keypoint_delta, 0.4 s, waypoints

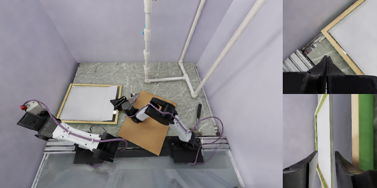R -194 806 417, -63 21 75, 28 96 -4, 29. L -497 666 229, -61 58 54, 67 0 75, 0. Camera 855, 2 86 52, 100 -2 0

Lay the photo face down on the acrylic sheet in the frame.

R514460499509533508535547496 L500499500500501500500501500
